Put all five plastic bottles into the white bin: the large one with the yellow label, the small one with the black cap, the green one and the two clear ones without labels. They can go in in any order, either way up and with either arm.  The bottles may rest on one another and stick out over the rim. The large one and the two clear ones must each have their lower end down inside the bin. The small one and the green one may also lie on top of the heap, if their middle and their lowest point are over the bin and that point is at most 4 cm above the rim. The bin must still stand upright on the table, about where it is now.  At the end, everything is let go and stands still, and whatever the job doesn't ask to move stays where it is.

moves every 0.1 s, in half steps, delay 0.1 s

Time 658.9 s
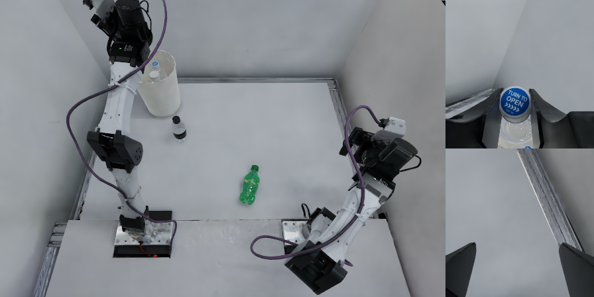C561 R612670354525539589596505471088 L405613426419502558553462576028

L504600537477500499490
L504612544475500500490
L504612546475500498490
L504624550475500500490
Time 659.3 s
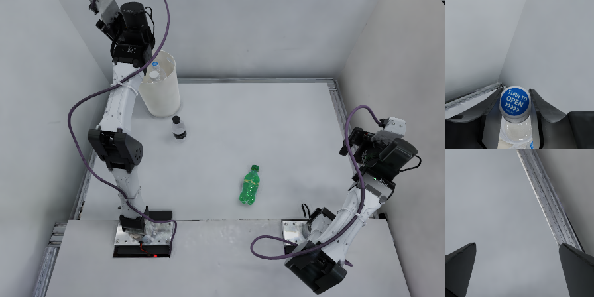C561 R612670354525539589596505471088 L406621428419505558553467578028

L505636554471500499490
L505642554468500500490
L503636554473500499490
L502632549473500499490
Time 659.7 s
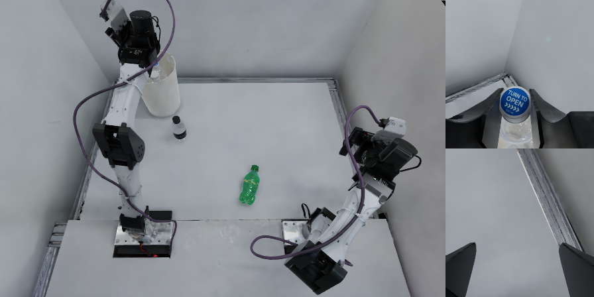C561 R612670354525539589596505471088 L407634433419511558554474580028

L502628545475500500490
L502628545475500500490
L502634545473500499490
L502638545471500499490
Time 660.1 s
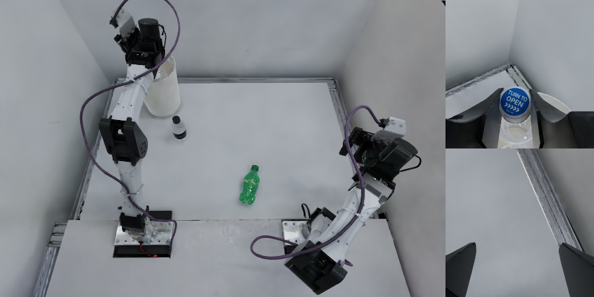C561 R612670354525539589596505471088 L408646438419516557554480582028

L502638543471500499490
L500602532479500499490
L498586525482498498490
L495572520485498499490
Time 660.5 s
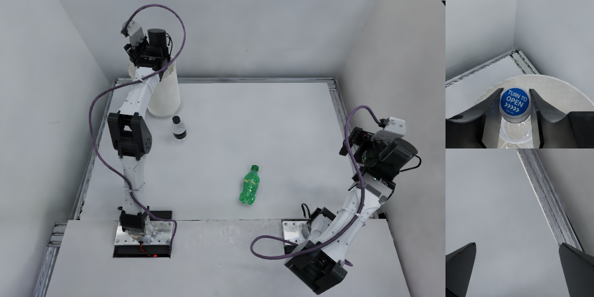C561 R612670354525539589596505471088 L409661443420522555554489583028

L495572521485498499490
L494572517485498499490
L494570517485498499490
L493566515485498499490
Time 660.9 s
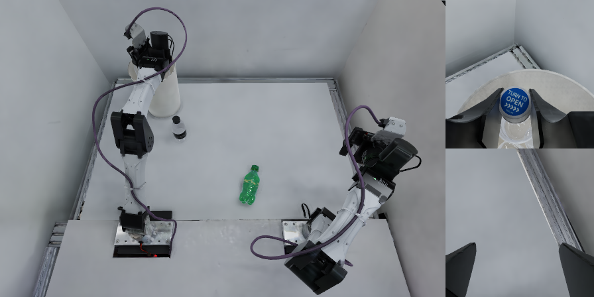C561 R612670354525539589596505471088 L409666445420524555554492583028

L493562515487498500490
L494560513487498500490
L492560512487498500490
L492558512487498500490
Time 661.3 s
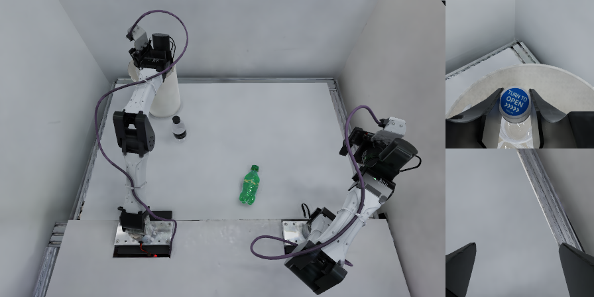C561 R612670354525539589596505471088 L409670446420525554554493584028

L492558512487498500490
L492556510487498500490
L490552509489498501490
L491546508490498499490
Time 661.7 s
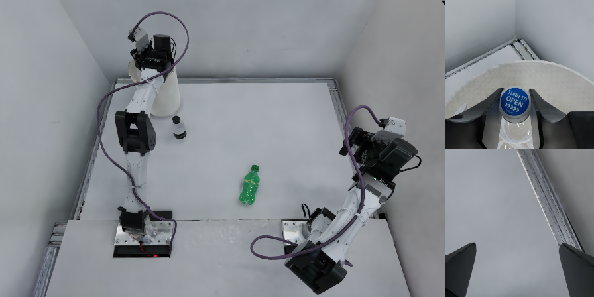C561 R612670354525539589596505471088 L409672447420526554554495584028

L492542506492498499490
L492542506492498499490
L490542505492498499490
L490542505492498499490
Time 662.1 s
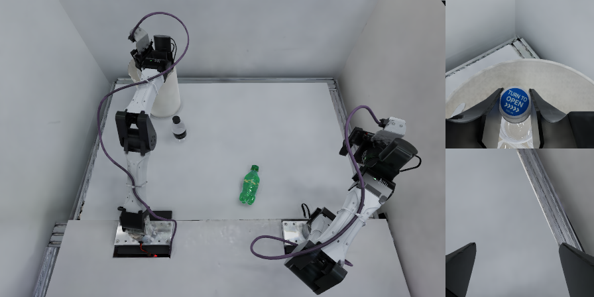C561 R612670354525539589596505471088 L410673447420527554554495584028

L490540503492498499490
L493530502494498500490
L496514499
hold
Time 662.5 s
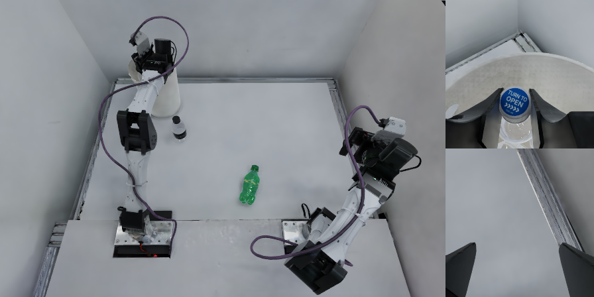C561 R612670354525539589596505471088 L408678448419529552554498584028

L501494498
L501494498
L501494498
L500494500
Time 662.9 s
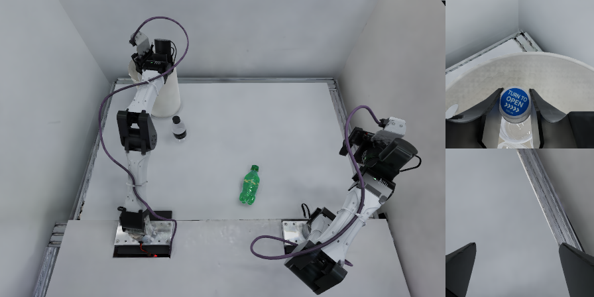C561 R612670354525539589596505471088 L408678448419529552554498584028

L502494501
L500494500
hold
hold
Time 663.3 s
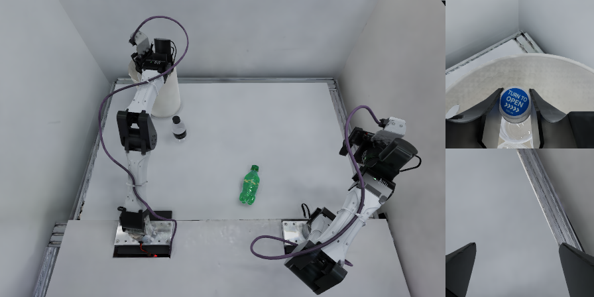C561 R612670354525539589596505471088 L408678448419529552554498584028

hold
hold
hold
L502500501500500500515
L502500501500500500515
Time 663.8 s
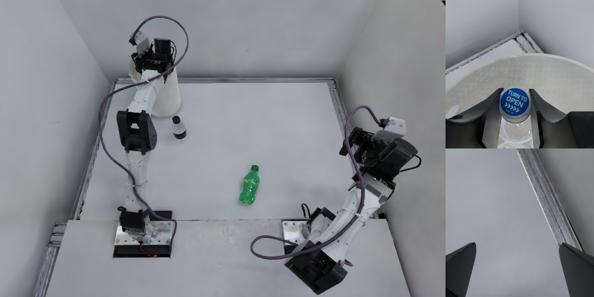C561 R612670354525539589596505471088 L408678448419529552554498584028

L502500501500500500515
hold
hold
hold
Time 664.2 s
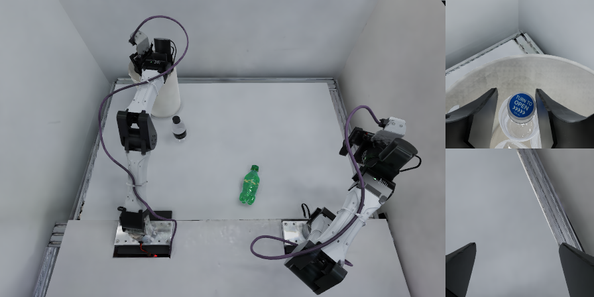C561 R612670354525539589596505471088 L408677448419529552554498584042

hold
L500504500
hold
hold
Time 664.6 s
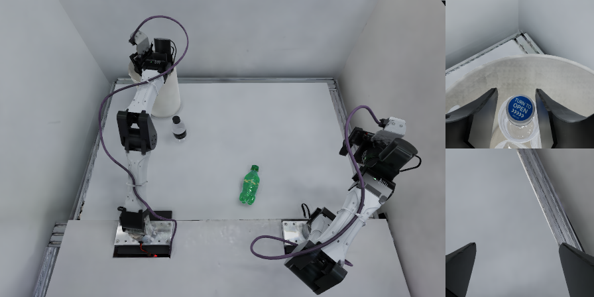C561 R612670354525539589596505471088 L408678448419529552554498584042

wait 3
L510472491508500503500
L520446484514500503500
L532424475518500502500
L541400467523502501500
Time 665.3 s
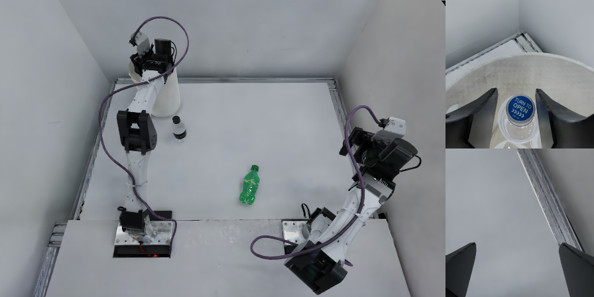C561 R612670354525539589596505471088 L409678447419528552553498585042

L549382462521510501500
L549374455520514498500
L552384448511518498500
L557404443505522497500
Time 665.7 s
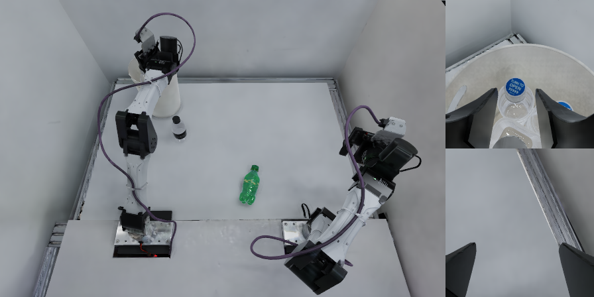C561 R612670354525539589596505471088 L417668443422526557558495581042

L569438441497526497500
L576464437488528498500
L580482438486528497500
L579490436484528499500
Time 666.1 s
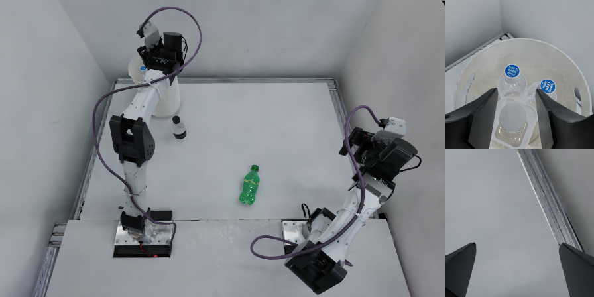C561 R612670354525539589596505471088 L427658436429526565566494575042

L578496433484528497500
L576496433484528497500
L574498432485528495500
L573502434485526495500
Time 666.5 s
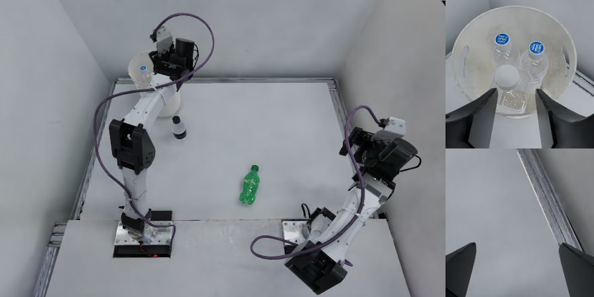C561 R612670354525539589596505471088 L440659428437532571575500566042

L573510434485526495500
L573516434485526493500
L571522433485526493500
L571520433486524491500
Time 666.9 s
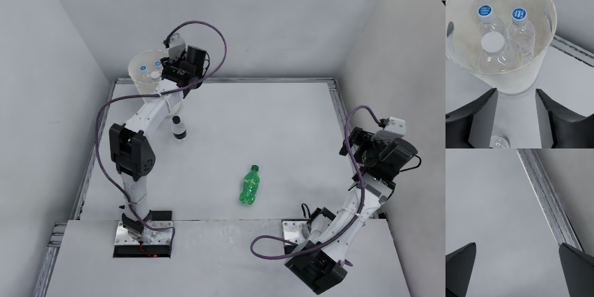C561 R612670354525539589596505471088 L452662421447539576583505556042

L569520435486524491500
L569522435487524489500
L567528434486524491500
L567528434487524489500
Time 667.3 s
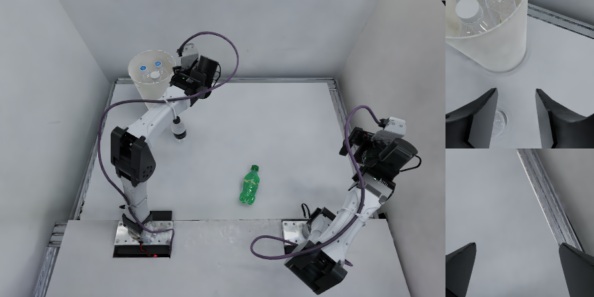C561 R612670354525539589596505471088 L463667413457545578589508544042

L567528434487522489500
L567528434487522489500
L565530433485522489500
L563532433485522489500
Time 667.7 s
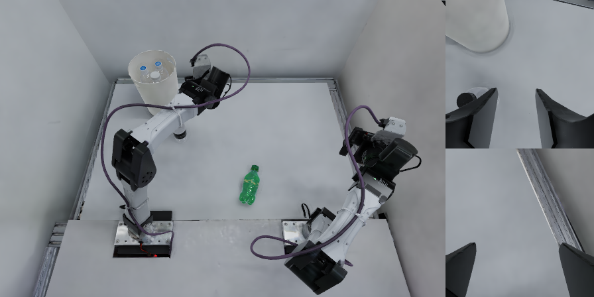C561 R612670354525539589596505471088 L475672405467552579594509533042

L561532432485522489500
L560532430485522489500
L560530430485522489500
L560530430485520489500
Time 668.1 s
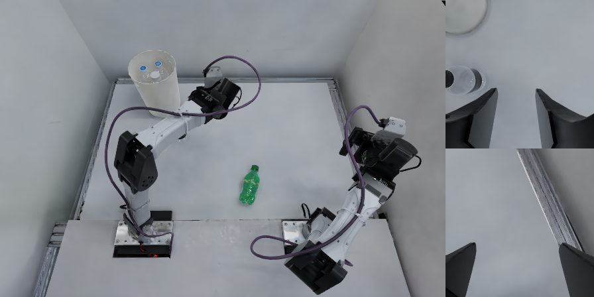C561 R612670354525539589596505471088 L485679397478559578597509521042

L560530430485520489500
L558532429484520490500
L556538428482520490500
L556540428482518492500
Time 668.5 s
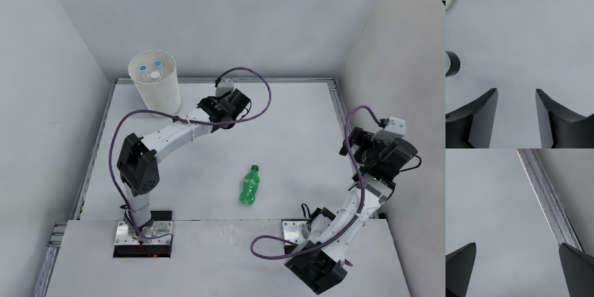C561 R612670354525539589596505471088 L496683388488565575599507510042

L554544428482518492500
L554548428482518492500
L555558426479518493500
L554562428479518495500
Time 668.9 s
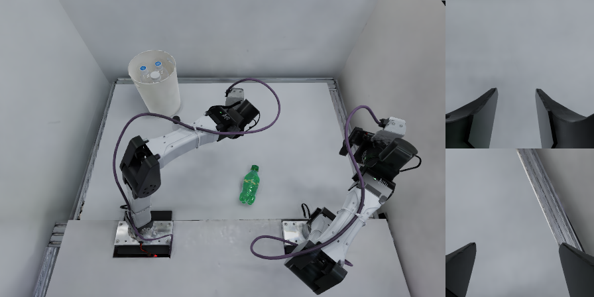C561 R612670354525539589596505471088 L505688379497570572600504500042

L555562430479516495500
L554572429478516497500
L552576427477516499500
L550576426477516499500
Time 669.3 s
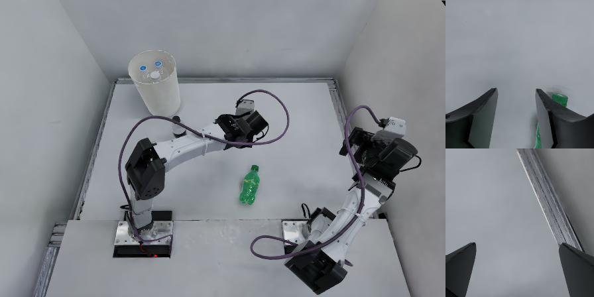C561 R612670354525539589596505471088 L514694370505575566599502490042

L550574428477516499500
L550574428479516499500
L544572433479514499500
L538568439481512500500
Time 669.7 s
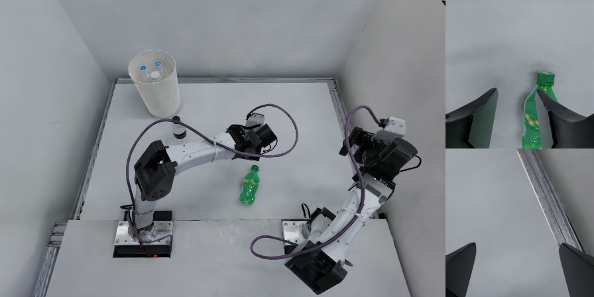C561 R612670354525539589596505471088 L522702360510580559598501481042

L530558449484510499500
L518544466488506498500
L514538471490504499500
L512536472492504499500
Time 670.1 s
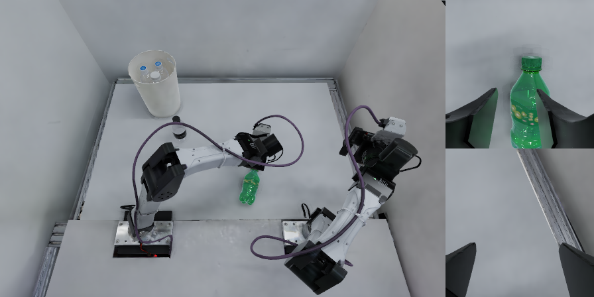C561 R612670354525539589596505471088 L527708354512584553597501476042

L512538472491504501500
L512536472491504501500
L509534473492504499500
L508528475492502499500
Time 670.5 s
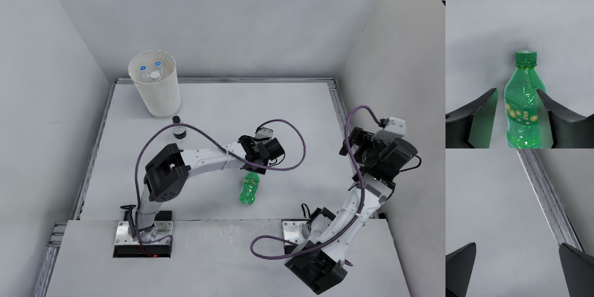C561 R612670354525539589596505471088 L528712352512585551596502474042

L510526478492502497500
L508528477492502499500
L506526481494502500500
L505520485
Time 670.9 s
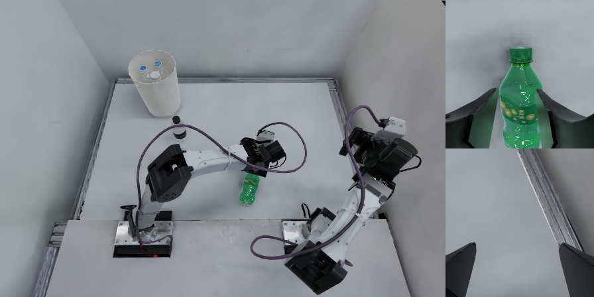C561 R612670354525539589596505471088 L529714350513586549596502472042

L505514487
L504510489
L503510491
L503510491
L501510490
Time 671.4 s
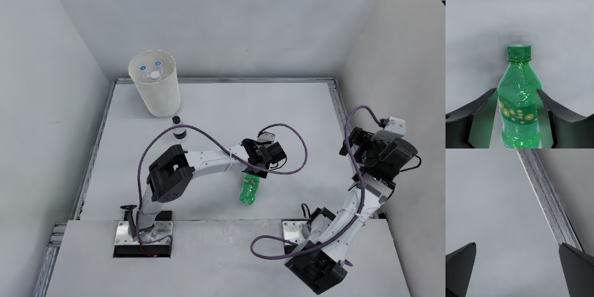C561 R612670354525539589596505471088 L530714349513586549596502472042

L501510492
L496510494
L495506496
L496502501
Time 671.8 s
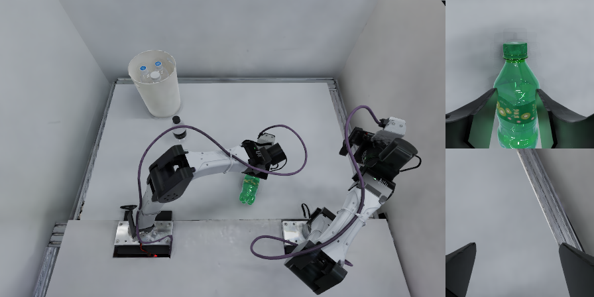C561 R612670354525539589596505471088 L530716348514587548596500472042

hold
hold
hold
L501518515500500500522
L504536527500500500522
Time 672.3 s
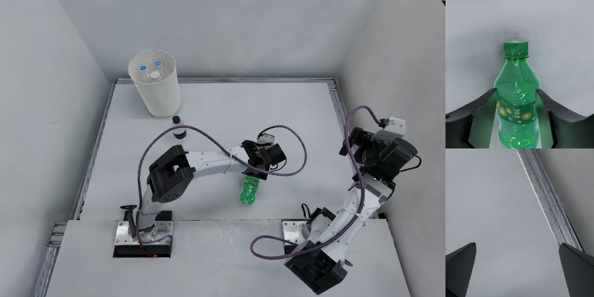C561 R612670354525539589596505471088 L530716348513587547596500472045

L507552536500500500516
L504560537
L502552539
L501530528
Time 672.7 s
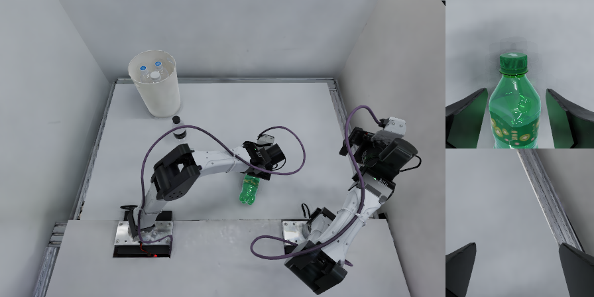C561 R612670354525539589596505471088 L531723351513587547596500473064

L505520523
L504516520
L502520520
L497524520
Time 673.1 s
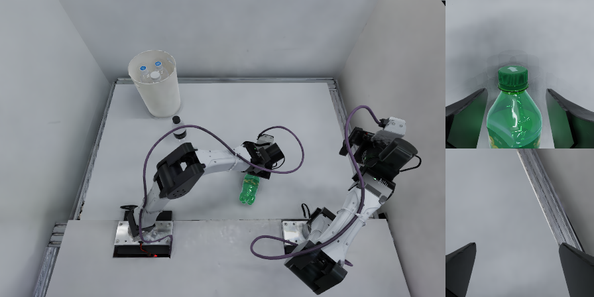C561 R612670354525539589596505471088 L532726353514587547596499473064

L497524522
L497522520
L497522520
L497516516
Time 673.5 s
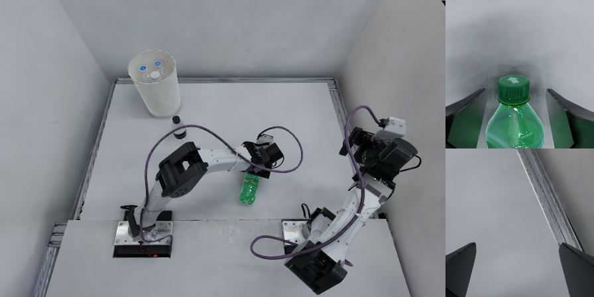C561 R612670354525539589596505471088 L532729355514587547596499473064

L497510514
L496506511
L497504509
L495504509
